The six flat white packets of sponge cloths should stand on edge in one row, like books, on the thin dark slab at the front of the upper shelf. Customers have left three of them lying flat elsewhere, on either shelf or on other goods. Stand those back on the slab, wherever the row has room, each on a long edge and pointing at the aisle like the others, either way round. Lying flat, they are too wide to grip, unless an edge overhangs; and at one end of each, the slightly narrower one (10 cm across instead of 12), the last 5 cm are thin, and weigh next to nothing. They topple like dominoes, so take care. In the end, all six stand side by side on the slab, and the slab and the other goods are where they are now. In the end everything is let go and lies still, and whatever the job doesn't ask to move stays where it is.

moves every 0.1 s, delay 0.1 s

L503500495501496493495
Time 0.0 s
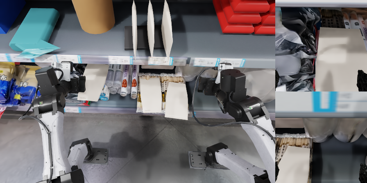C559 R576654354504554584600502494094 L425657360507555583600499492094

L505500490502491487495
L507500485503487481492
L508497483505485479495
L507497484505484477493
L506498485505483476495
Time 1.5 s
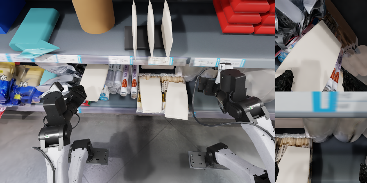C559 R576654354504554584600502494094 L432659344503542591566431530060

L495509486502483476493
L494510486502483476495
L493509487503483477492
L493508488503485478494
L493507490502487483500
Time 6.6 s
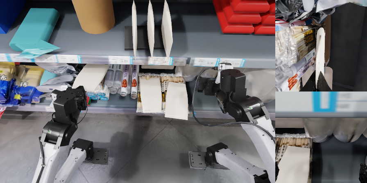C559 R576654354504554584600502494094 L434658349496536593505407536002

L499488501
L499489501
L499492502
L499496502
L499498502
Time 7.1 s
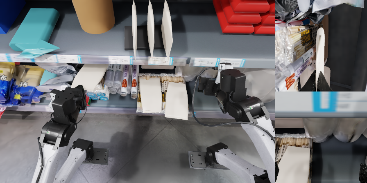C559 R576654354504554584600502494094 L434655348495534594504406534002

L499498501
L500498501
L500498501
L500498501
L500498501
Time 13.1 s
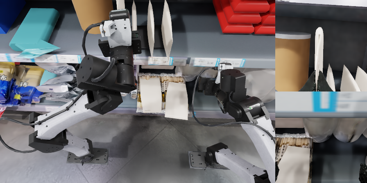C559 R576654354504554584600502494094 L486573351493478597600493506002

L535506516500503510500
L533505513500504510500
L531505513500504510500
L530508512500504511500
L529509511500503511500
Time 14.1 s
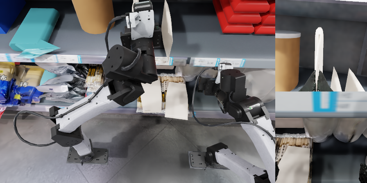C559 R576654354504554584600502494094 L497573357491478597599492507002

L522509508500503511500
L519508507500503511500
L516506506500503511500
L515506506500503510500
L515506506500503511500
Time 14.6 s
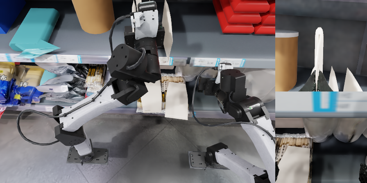C559 R576654354504554584600502494094 L499574357491478597599493508002

L516506506500503511500
L516506505500504510500
L515505504500504509500
L511504502500503507500
L506503501500502503500
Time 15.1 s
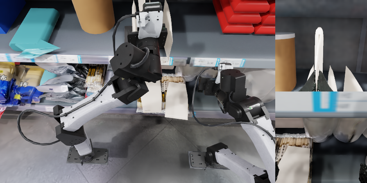C559 R576654354504554584600502494094 L502575359494478597600500506002

L502502501
hold
hold
hold
hold
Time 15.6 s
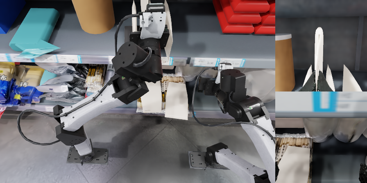C559 R576654354504554584600502494094 L504575359497478597600503504002

L492503497501500495500
L485505494503501491500
L482511494503501491500
L477508492504501488500
L474506492505500487500
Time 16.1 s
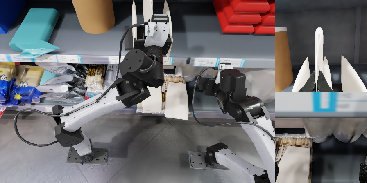C559 R576654354504554584600502494094 L506584360498479598600507503002

L477508493505500487500
L481511495504500488500
L483512495504500489500
L485512496503500491500
L487509496503500492500
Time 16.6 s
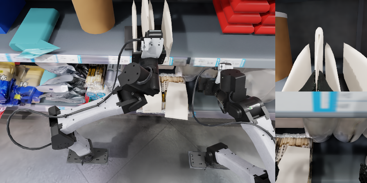C559 R576654354504554584600502494094 L505596360498479598600505503002

L487504496503500492500
L486496495503500492500
L486494495503500492500
L485492495503500492500
L486494495503500492500
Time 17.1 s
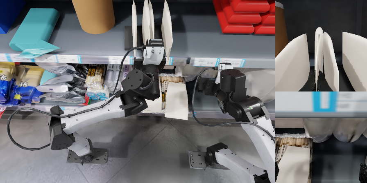C559 R576654354504554584600502494094 L506604361499480598600507503002

L487494496502500493500
L487493496502500493500
L487493496502500493500
L487495496502499494500
L487494495503499494500
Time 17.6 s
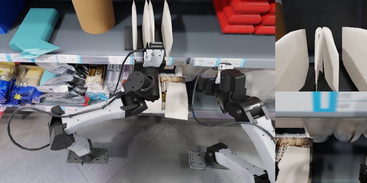C559 R576654354504554584600502494094 L506608361499481598600508503002

L487490495503499493500
L486487495503499493500
L486485495503499493500
L486486495503500494500
L486486495503499494500
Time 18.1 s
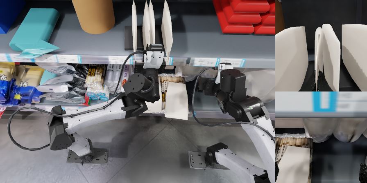C559 R576654354504554584600502494094 L506609361499481598600508503002

L487486495502499494500
L488486495502499494500
L491490496501499496500
L494494498
L498498499
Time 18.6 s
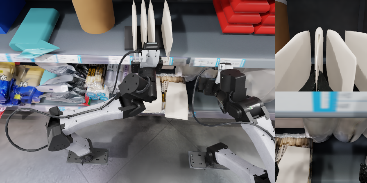C559 R576654354504554584600502494094 L503606360498479598600502503002

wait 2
L499502500
L499505501
L499507501
L499509501
L499509501
L499509501
L499507501500500500514
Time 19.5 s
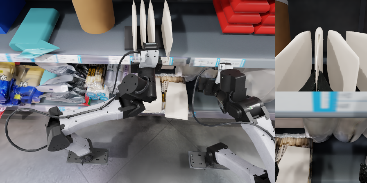C559 R576654354504554584600502494094 L503606360497479598600502503002

L499506501500500500514
L499506501499500501509
L500507502
L501507502
L502507502
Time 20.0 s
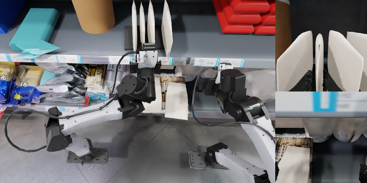C559 R576654354504554584600502494094 L502606360497478598600501503015

L502505497499501501500
L501503493500502501500
L501502485500505501500
L500500480500506500500
L502497480500506499500
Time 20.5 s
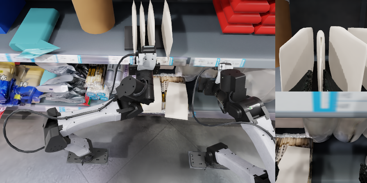C559 R576654354504554584600502494094 L501608359498479598600502502015

L503498482500506499500
L505501486500505500500
L506503487500505501500
L506502487500505501500
L504501488500505500500
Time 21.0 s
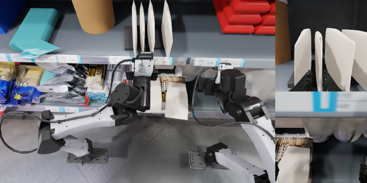C559 R576654354504554584600502494094 L501608353504479598600501496015

L504500488500505500500
L504499488500505500500
L506500490500504501500
L506502493500503502500
L506503496
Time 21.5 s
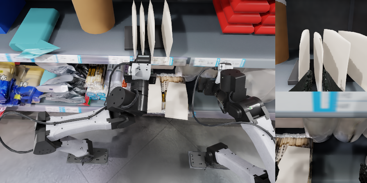C559 R576654354504554584600502494094 L501607349508478597600499492015

L506503496
L505501496
L505501496
L504501498
L503501499
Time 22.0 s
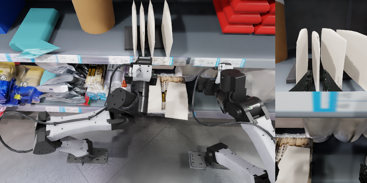C559 R576654354504554584600502494094 L502607348509478597600500490015

L502501500
L502500500
hold
hold
hold
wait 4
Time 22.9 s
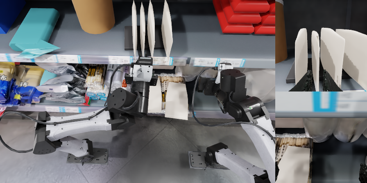C559 R576654354504554584600502494094 L502608348510479597600501490015

hold
L505512492499502505500
L509525485498504511500
L510530483497504513500
L511532487497502516500
L512531490497500517500
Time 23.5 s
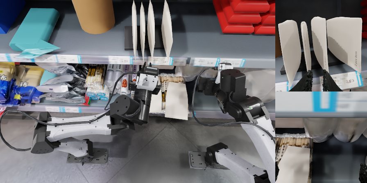C559 R576654354504554584600502494094 L506615344518481597598512484015

L510529493497498516500
L513533494497498518506
L516539496497497520506
L516540497497497519500
L519545497497496521500
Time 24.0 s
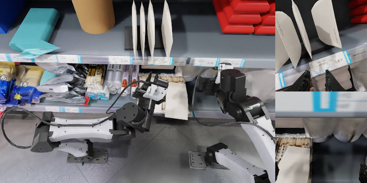C559 R576654354504554584600502494094 L512624339525486596593532480021

L518545497497496521500
L514539498497496518500
L514542497498496520505
L514544496498496521505
L512541497498496519500
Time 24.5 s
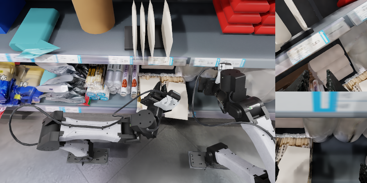C559 R576654354504554584600502494094 L521637337530494595582553478024

L513543497499496520500
L512544497499496520500
L509539497500496518500
L510542497500496519505
L510543497500495520505
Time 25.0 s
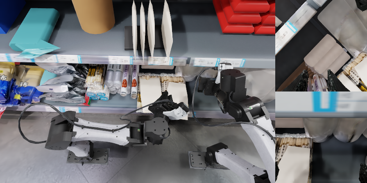C559 R576654354504554584600502494094 L528651334533501594566572476027

L509539497501495518500
L510540496501495519500
L510537496502495519500
L508530498502495516500
L509530498502495516500
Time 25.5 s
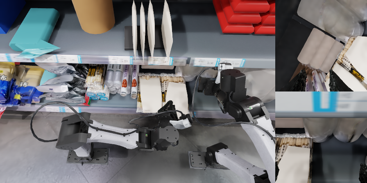C559 R576654354504554584600502494094 L534667331534510593543587475030

L510528497503496516500
L509523498503495513500
L509528497503496515506
L510530497503496516506
L509525498504496514500
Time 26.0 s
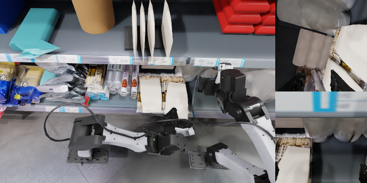C559 R576654354504554584600502494094 L540680328534516593522594475034

L510526497504497513500
L509523497504497511500
L510520497503497508500
L507513499503497505500
L505511500503497504505
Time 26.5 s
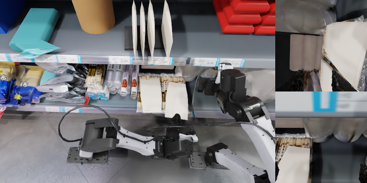C559 R576654354504554584600502494094 L544691325533521592504597476036

L505510501503497503505
L507510500503497503500
L507510500502497503500
L506508500502497502500
L505508500502497502500
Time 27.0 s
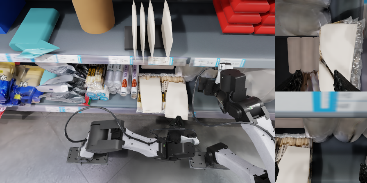C559 R576654354504554584600502494094 L546695325533522592498597477040

L504509500502497501500
L505510500502497502500
L504508501502497501500
L503504502502497499500
L501502502502497498500
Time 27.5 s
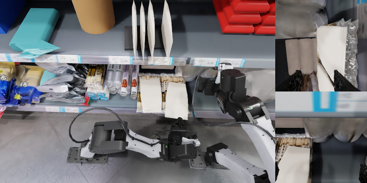C559 R576654354504554584600502494094 L548698324533524591493597477040

L501501502502497498500
L501501502502496498500
L501501502502496498500
L500500502502496498500
L498499502502497498500
L497497502502497498500
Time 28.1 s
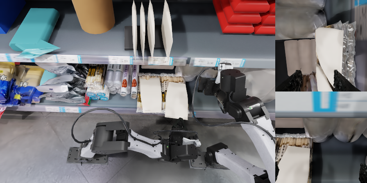C559 R576654354504554584600502494094 L549699324532524592493597477040

L497497502502497498500
L498497502501498498500
L500498501
hold
hold
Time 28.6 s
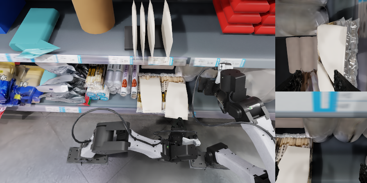C559 R576654354504554584600502494094 L548699324530522593494598479040

L505511507500500496500
L509524513499500494500
L508535517499501497500
L505539519499501501500
L503527522499502502500
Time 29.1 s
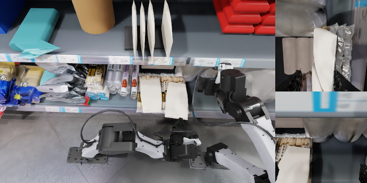C559 R576654354504554584600502494094 L550705326530520593499598479040

L504516522499504502500
L504507523499504501500
L504505523499505501500
L503507524499504502500
L502507524499503502500
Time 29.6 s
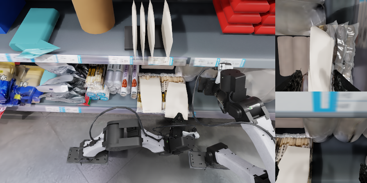C559 R576654354504554584600502494094 L551708335528519594501598480040

L501512512498504504483
L501515500498504505483
L503499496498505505482
L503484499498505504490
L502475501498505504489
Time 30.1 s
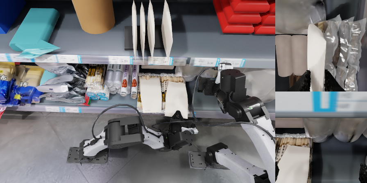C559 R576654354504554584600502494094 L550710340526519594500598480018

L502466504498505503492
L503462500498504502487
L504464496498505502489
L504468489498505502492
L503469485498505502494
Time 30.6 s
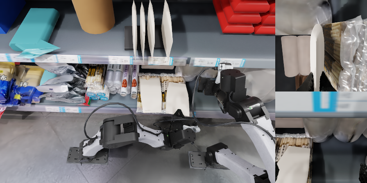C559 R576654354504554584600502494094 L551702340526520594497598480007

L504472486499505500495
L503474491499504499495
L500479497
L499481500
L499480501499501497494
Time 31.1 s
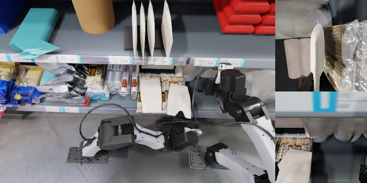C559 R576654354504554584600502494094 L552700336528521593493598480007

L500479501499501497494
L500481501499501496494
L501487500499502497494
L501496499
L502504499
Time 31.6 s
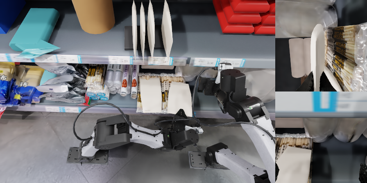C559 R576654354504554584600502494094 L551694336529521593497598480007

L501506500
L500505500
L500505500
L499504500
L499504500
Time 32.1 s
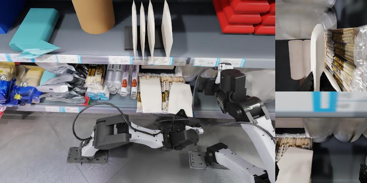C559 R576654354504554584600502494094 L552694336531521593497598479007

L499504500
L499504500
L499504500
L486493488497504498494
L473482476494508494494
L462463470493509489494
L462444465494509482494
L462442467494509481494
L459451470494508483494
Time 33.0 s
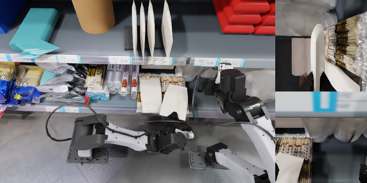C559 R576654354504554584600502494094 L539683327541523588502596474007

L458458472494509486494
L458460472494509486494
L459458471494511485494
L460455471494512484494
L464452472494513483494
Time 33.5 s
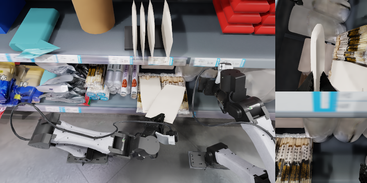C559 R576654354504554584600502494094 L522662316557517580520592466007

L468449473494515482494
L472447474495516482494
L475444475496516483494
L478438477497516482494
L479429479497516481494
